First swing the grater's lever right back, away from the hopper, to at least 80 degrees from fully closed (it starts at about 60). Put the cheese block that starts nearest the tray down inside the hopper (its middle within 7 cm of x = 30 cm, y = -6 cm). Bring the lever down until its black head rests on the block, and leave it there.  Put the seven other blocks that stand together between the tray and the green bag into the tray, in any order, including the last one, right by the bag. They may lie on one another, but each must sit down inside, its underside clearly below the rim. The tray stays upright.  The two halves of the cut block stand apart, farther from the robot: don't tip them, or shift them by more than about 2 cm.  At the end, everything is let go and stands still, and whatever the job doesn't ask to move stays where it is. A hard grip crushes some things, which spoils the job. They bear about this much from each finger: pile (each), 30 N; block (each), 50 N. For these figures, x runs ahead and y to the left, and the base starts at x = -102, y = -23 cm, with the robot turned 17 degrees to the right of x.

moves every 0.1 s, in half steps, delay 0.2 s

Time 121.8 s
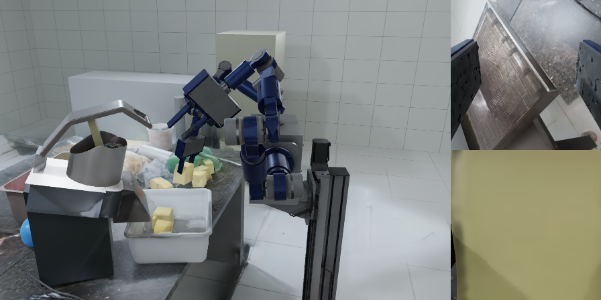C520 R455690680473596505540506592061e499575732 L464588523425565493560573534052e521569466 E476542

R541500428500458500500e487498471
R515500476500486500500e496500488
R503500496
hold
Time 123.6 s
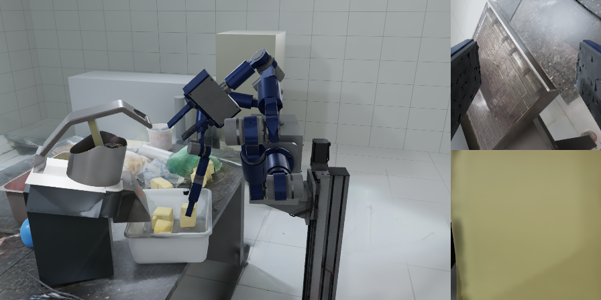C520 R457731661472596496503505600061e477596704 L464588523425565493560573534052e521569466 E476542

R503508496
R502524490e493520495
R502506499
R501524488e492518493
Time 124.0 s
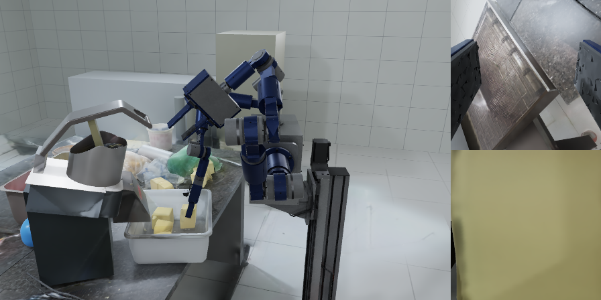C520 R458731661471596496502505600061e476597704 L464588523425565492560573534052e521569466 E476542

R501508497
R500520491e495514494
R501506497e501500493
R497522490495502498500e495514494
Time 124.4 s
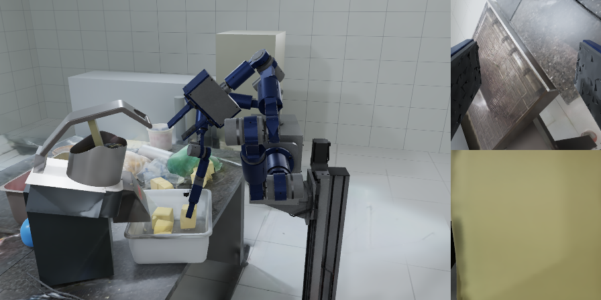C520 R458730661471596496501504600061e476598704 L464588523425565492560573534052e521569466 E476542

R498506496
R497522490e495516494
R501506497
R497522490495502498500e494514494
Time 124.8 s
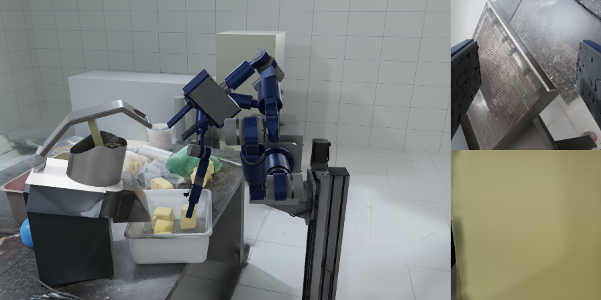C520 R458730661471596496501504600061e476597704 L464588523425565493560573534052e521569466 E476542

R499506498e501500493
R495522491495502498500e494512492
R500512487e498508496
R499506498
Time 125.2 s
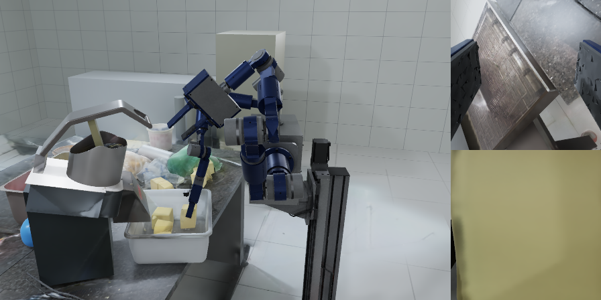C520 R458731661472596496502505600061e477597704 L464588523425565493560573534052e521569466 E476542

R495524491e493518495
R501508497
R496520493e494514494
R499506498
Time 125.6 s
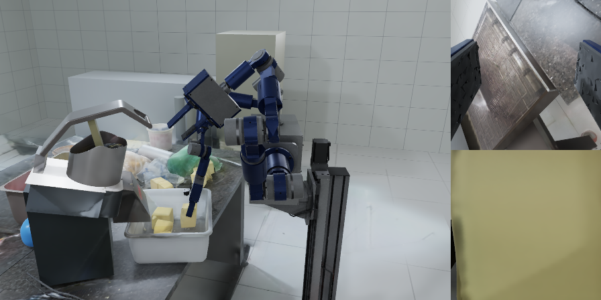C520 R458731661472596496502505600061e477597704 L464588523425565493560573534052e521569466 E476542

R494520494495502498500e494512494
R499506498e501498493
hold
hold
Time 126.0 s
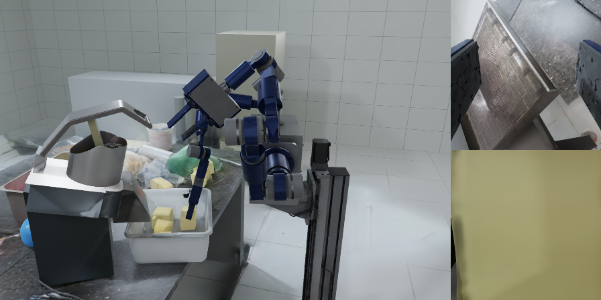C520 R458733660472596494502507600061e476598704 L464588523425565493560573534052e521569466 E476542

hold
R501500502500500500521
R501500502500500500521
R500500500500500500506
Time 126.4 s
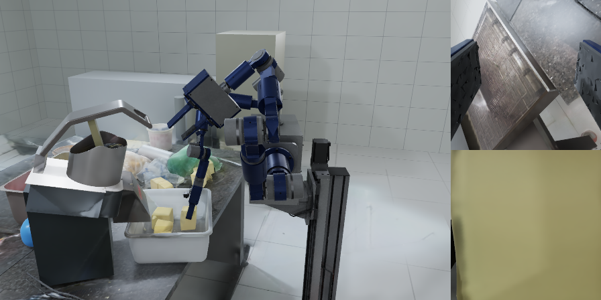C520 R458733660472596494502507600075e476598703 L464588523425565493560573534052e521569466 E476542

hold
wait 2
R494458501
R487414500
R482400500500510500500
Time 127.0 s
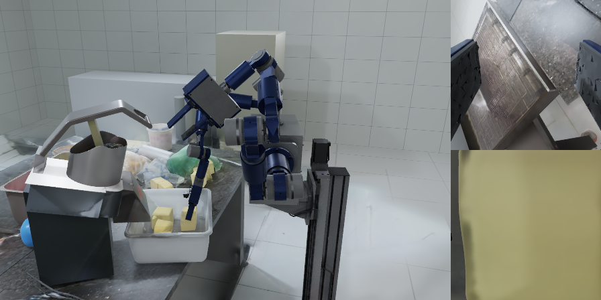C520 R457730661472596495501506600081e478595705 L464588523425565493560573534052e521569466 E476542

R486400503500518500500
R490410523500516500505
R494420544500516500505
R498438553500524500500
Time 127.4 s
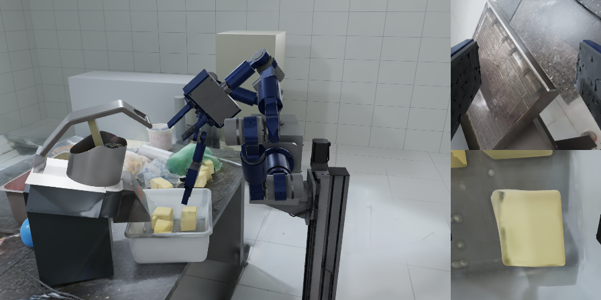C520 R454708662472596497510506599084e486583713 L464588523425565492560573534052e521569466 E476542

R501454554500530500500
R502476530500518500500
R501494506
hold
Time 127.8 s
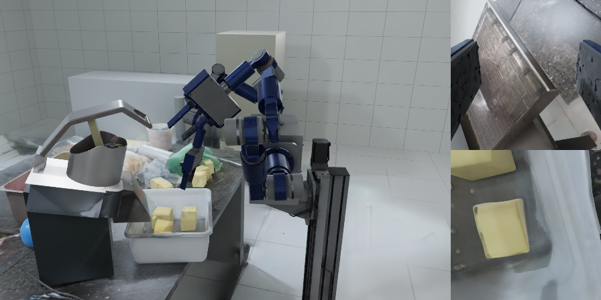C520 R454698673471596503526505596086e492577722 L464588523425565493560573534052e521569466 E476542

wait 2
R488504524499512498500e502504512
R462518595498548496500e504516538
R445536683499590494500e511528569
R458550755500620491500e522538588
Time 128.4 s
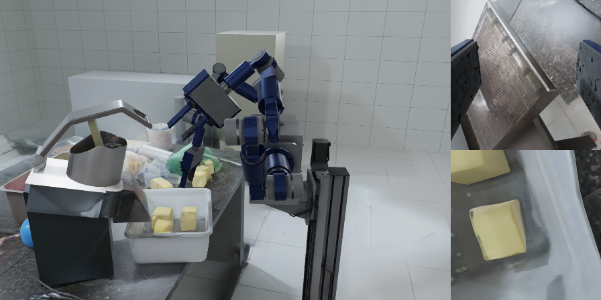C520 R451700681474596506542506591086e494578727 L464588523425565492560573534052e521569466 E476542

R496560798503636492500e532546599
R543560805505636493500e541548596
R579554775506622495500e546544584
R587540714507594496500e542536566
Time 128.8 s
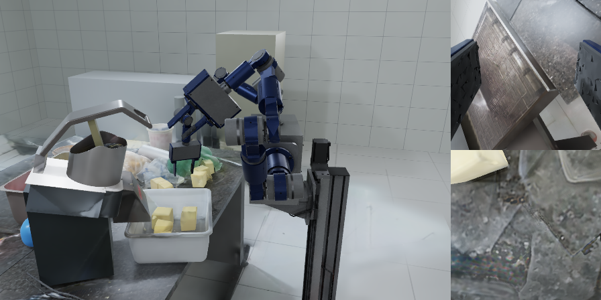C520 R449711742495597524599501515086e500586744 L465588522425565492560573534052e521569466 E476542

R564522627505556497500e528522540
R528508544502522499500e510508515
R506502506
hold
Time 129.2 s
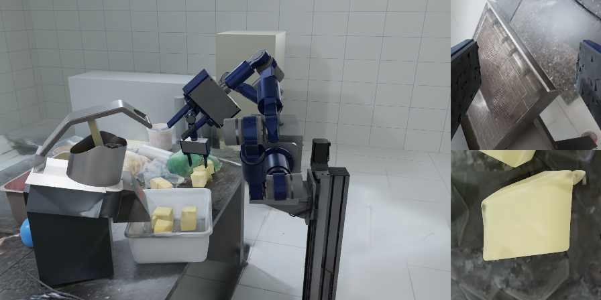C520 R463717774510596527595499468086e506592755 L464588523425565493560573534052e521569466 E476542

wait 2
R498512496
R496524493500498500500
R497528490
R498526492500498500500
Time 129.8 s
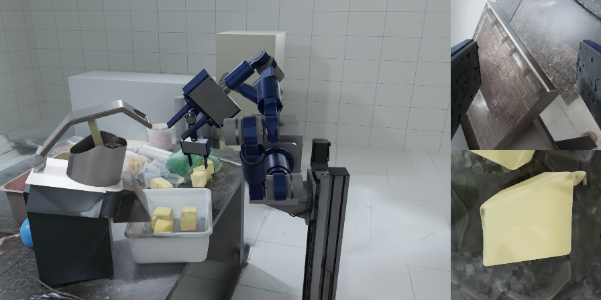C520 R463719773509596527595500468086e505593755 L464588523425565493560573534052e521569466 E476542

R498526492
R498526492502496499500
R499520494
R500522500
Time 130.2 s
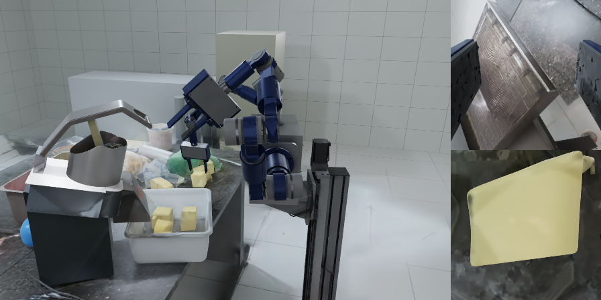C520 R462725770509596527595500470086e502596754 L464588523425565493560573534052e521569466 E476542

R503526505
R504526507
R502526508
R502528508
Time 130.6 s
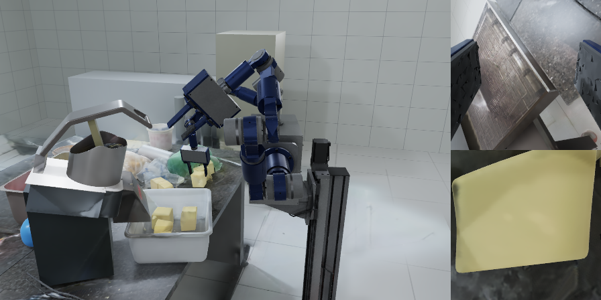C520 R462730771509596527596499470086e500599753 L464588523425565493560573534052e521569466 E476542

R503528505
R503522505
R502510504500500500495
R500502500500500500495
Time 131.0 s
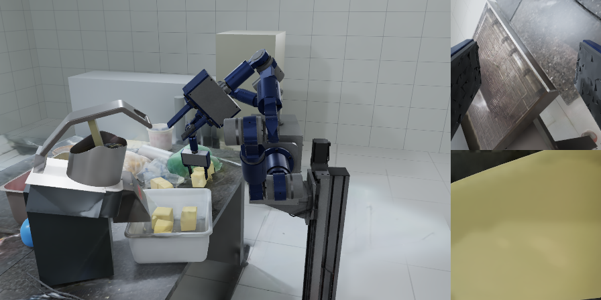C520 R463735773509596528596499470086e498602753 L464588523425565493560573534052e521569466 E476542

R500500500500500500491
R500500500500500500491
R500502500500500500491
R500502500500500500491
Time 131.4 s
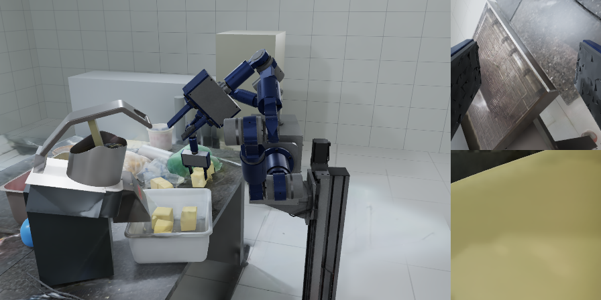C520 R463736773509596528596499470075e498603753 L464588523425565493560573534052e521569466 E476542

R500500500500500500491
R500500500500500500491
R500500500500500500491
R500500500500500500491
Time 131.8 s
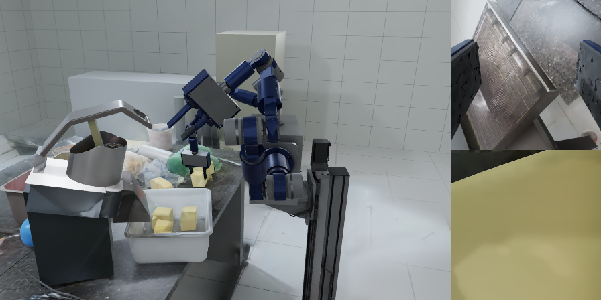C520 R463736773509596528596499470068e498603753 L464588523425565493560573534052e521569466 E476542

R500500500500500500495
R500500500500500500495
R508458489500500500495
R516416478500500500506
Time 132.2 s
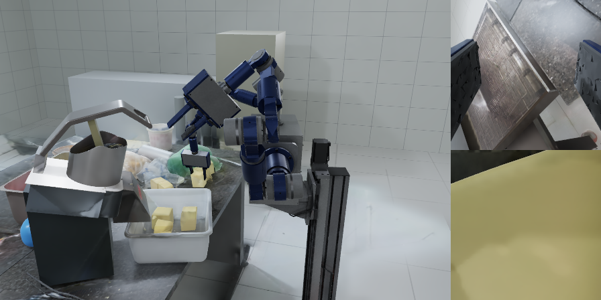C520 R463734772509596527595499470067e500599753 L464588523425565493560573534052e521569466 E476542

R505400488
R497398499
R496398497498494501500
R498398492498490501500
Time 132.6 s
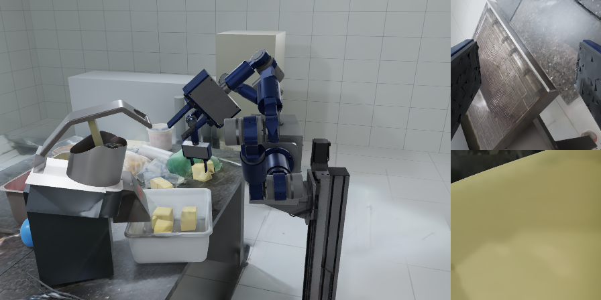C520 R465716769509596527595499470067e507590754 L464588523425565493560573534052e521569466 E476542

R500442496
R498486501
hold
hold
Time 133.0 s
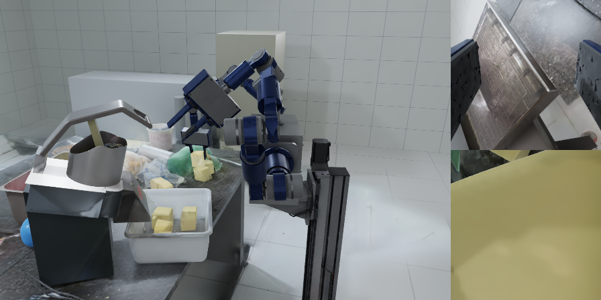C520 R464703769507596526596500474067e514583755 L464588523425565493560573534052e521569466 E476542

hold
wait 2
R485496485500492500500e492496493
R454484443501470502500e477488474
R419472385499442503500e459480452
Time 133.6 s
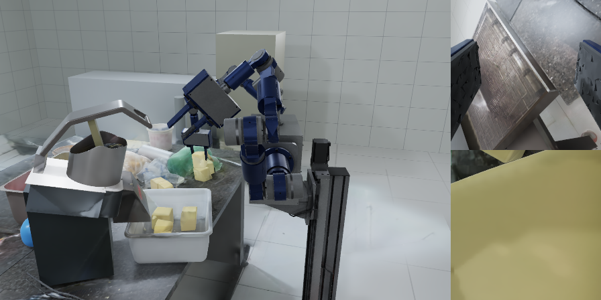C520 R464703768508596527597499476067e512583752 L464588523425565493560573534052e521569466 E476542

R398464325499418503500e445474430
R401460272502400504500e438472408
R427462226501386502500e437472391
R468470200502378499500e442478379
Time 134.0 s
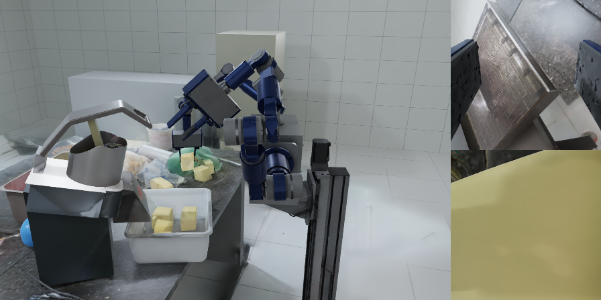C520 R444696732489596526594501535067e503578739 L464588523425565493560573534052e521569466 E476542

R516480193504376500500e450484372
R562488207502382499500e463490375
R594494242501392497500e476496386
R608498294502408499500e485500404
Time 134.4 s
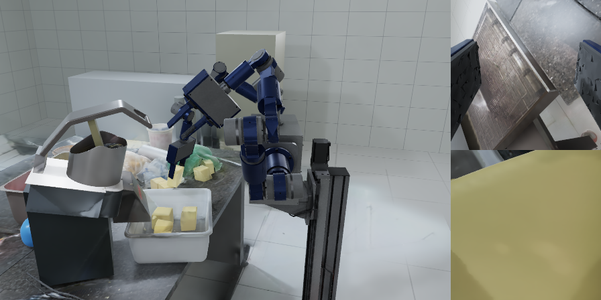C520 R445691667473596508527500596067e493575714 L464588523425565493560573534052e521569466 E476542

R598500351500430500500e493502427
R563500417499460498500e497502456
R522500473500486500500e499502485
R503502496
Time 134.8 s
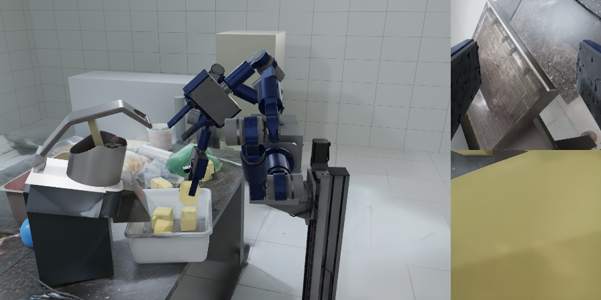C520 R465690633474596493474500597067e490574698 L464588522425565492560573534052e521569466 E476542

hold
hold
hold
R492528497502504499500e489516488
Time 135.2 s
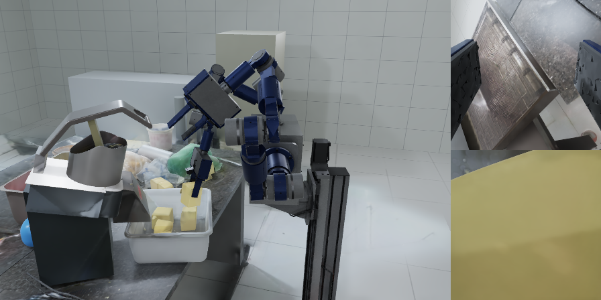C520 R465690633473596493472499596067e488577694 L464588522425565492560573534052e521569466 E476542

R473594492502506499500e464552453
R467662485502504499500e447592421
R480690479e452614405
R499672473499494498500e469608410
R509610475497492499500e487572441
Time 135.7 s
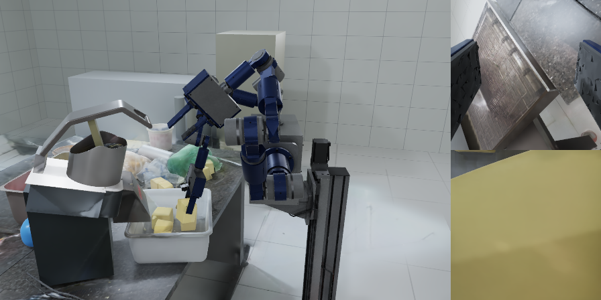C520 R458720630473596496477498597067e482589684 L464588523425565493560573534052e521569466 E476542

R507540487e497528477
R504506498
hold
hold
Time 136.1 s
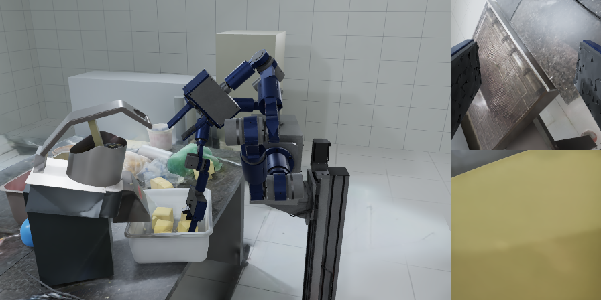C520 R460734627474596493473499596067e479601674 L464588523425565492560573534052e521569466 E476542

hold
R500502500500500500520
R499500498500500500520
R500500500500500500506
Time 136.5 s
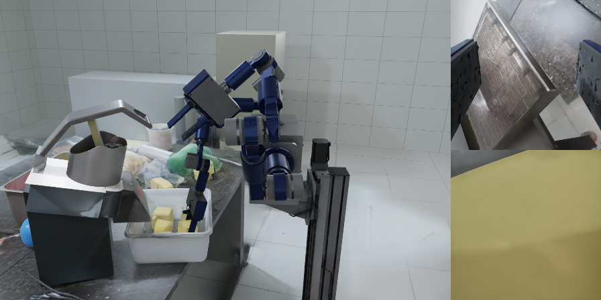C520 R460734627474596493473499596081e479601674 L464588523425565492560573534052e521569466 E476542

hold
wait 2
R508456503
R515412503
R514400513502506499500
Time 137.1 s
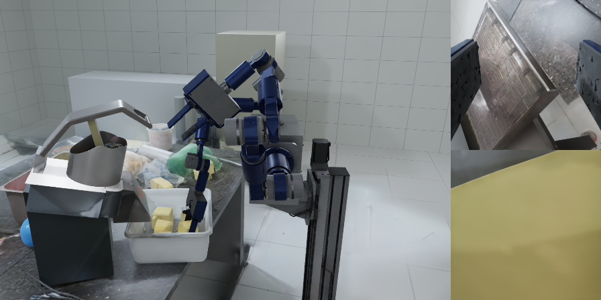C520 R460730627473596493473499596086e480597676 L464588523425565492560573534052e521569466 E476542

R514402527504514498500
R509410543504514498500
R505416556502510499500
R501436558504520498500
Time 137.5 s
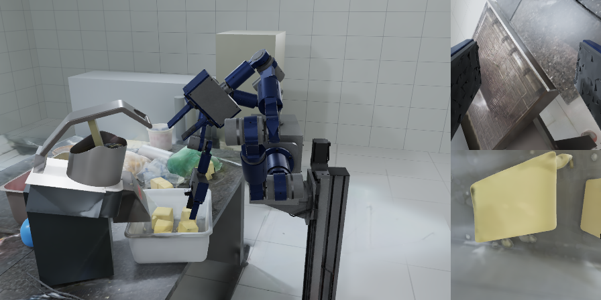C520 R463709632474596497480498598086e485584685 L464588523425565492560573534052e521569466 E476542

R498456553507530496500
R498452564507530496500
R499442580507528496500
R497466547504514498500
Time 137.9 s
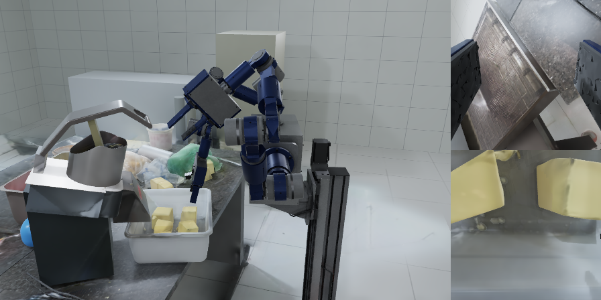C520 R463697646476597506498493600086e489575695 L464588523425565492560573534052e521569466 E476542

R498492510
hold
hold
hold
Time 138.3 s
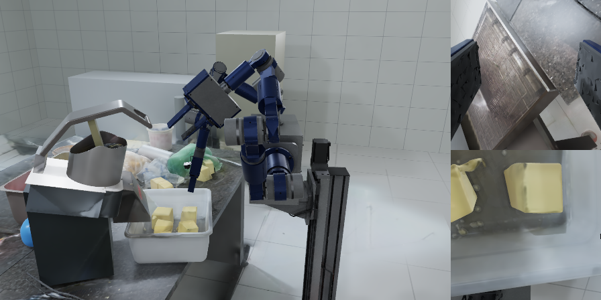C520 R463692653477597509505492600086e492572701 L464588523425565493560573534052e521569466 E476542

hold
R490502507500502500500e497504508
R465502532497508499500e496508527
R435506570497516499500e497512554
R409512614498524501500e497520576
R401520656498528501500e500526595
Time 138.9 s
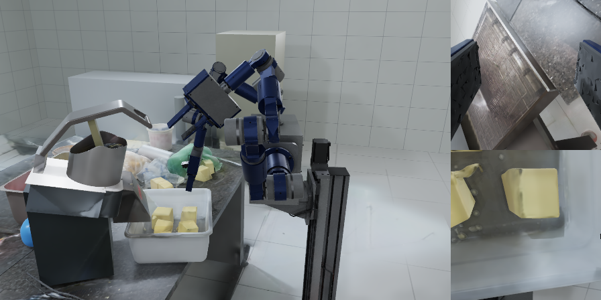C520 R456692660478597509510493599086e492574708 L464588523425565493560573534052e521569466 E476542

R409530700500532500500e509532608
R428542737504536498500e518540615
R461552765506538495500e529546616
R500558780507536492500e541546612
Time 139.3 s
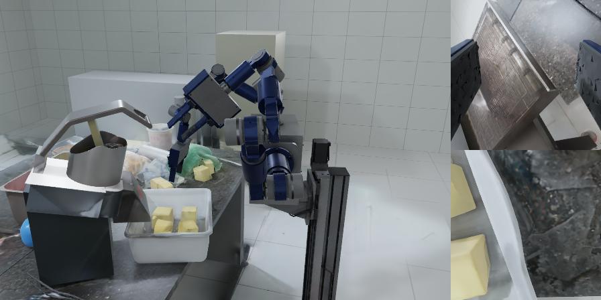C520 R436698701481597514532492594086e494580729 L464588523425565492560573534052e521569466 E476542

R539562780509534491500e550546605
R575562763511532490500e555544591
R598556733511528490500e556540577
R601544688509522491500e552532561
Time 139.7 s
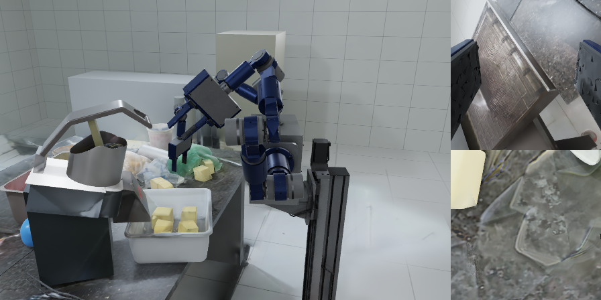C520 R445712767494596526555482581086e504590752 L464588523425565492560573534052e521569466 E476542

R588532637507516492500e540524542
R556518577503510494500e524514524
R523506526e509506509
R505502504
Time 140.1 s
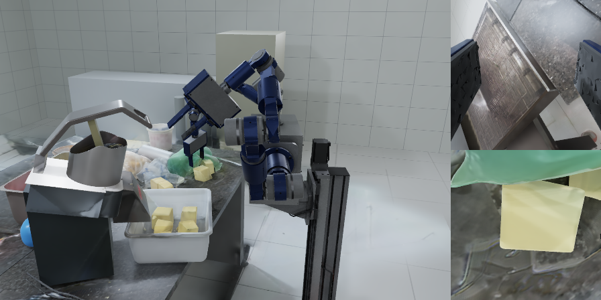C520 R462718793502595530562475574086e511595761 L464588523425565493560573534052e521569466 E476542

hold
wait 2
R504512498
R508524498
R509526500
